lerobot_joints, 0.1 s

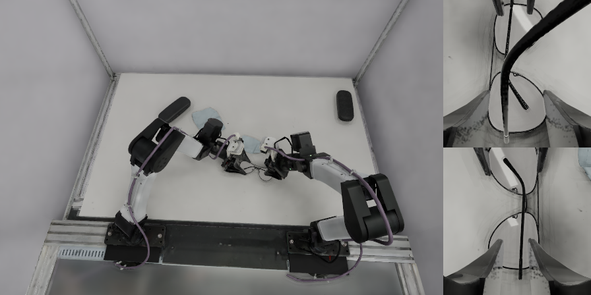R joints 16 80 33 -11 -38 -41, 249 -145 46, 25 71 -66, 93 -36 -4, 24. L joints -35 127 62 29 69 35, 274 -69 18, -32 -92 -25, -95 33 0, 50. Camera -182 -12 960, 49 4 -87, 5 -100 -2
{"right_j1.pos": 16.4, "right_j2.pos": 80.0, "right_j3.pos": 32.9, "right_j4.pos": -10.6, "right_j5.pos": -38.3, "right_j6.pos": -40.7, "right_grip.pos": 26, "left_j1.pos": -35.2, "left_j2.pos": 127.1, "left_j3.pos": 61.6, "left_j4.pos": 28.7, "left_j5.pos": 68.7, "left_j6.pos": 35.2, "left_grip.pos": 54}

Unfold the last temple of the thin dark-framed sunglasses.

{"right_j1.pos": 17.1, "right_j2.pos": 79.8, "right_j3.pos": 34.6, "right_j4.pos": -10.5, "right_j5.pos": -37.8, "right_j6.pos": -40.3, "right_grip.pos": 27, "left_j1.pos": -35.4, "left_j2.pos": 128.0, "left_j3.pos": 62.4, "left_j4.pos": 27.0, "left_j5.pos": 69.5, "left_j6.pos": 36.1, "left_grip.pos": 8}
